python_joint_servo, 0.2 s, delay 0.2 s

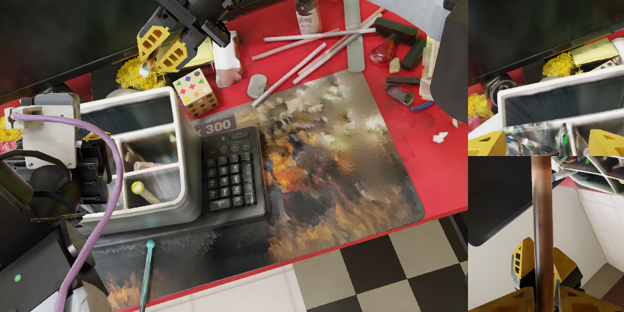R joints 36 127 131 -54 -57 81, 345 172 282, -21 89 -41, -49 -46 -74, 10. L joints 23 43 42 -23 25 29, 283 295 261, 92 -7 -38, -18 -94 -29, 44. Camera -110 45 735, 53 11 -84, -21 -94 -26
right.servo_j([0.630, 2.225, 2.294, -0.935, -0.998, 1.407])
right.gripper.move(0.010)
left.servo_j([0.406, 0.757, 0.727, -0.400, 0.436, 0.503])
left.gripper.move(0.044)

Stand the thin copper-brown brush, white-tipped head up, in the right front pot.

right.gripper.move(0.000)
left.servo_j([0.400, 0.689, 0.643, -0.214, 0.719, 0.713])
left.gripper.move(0.049)
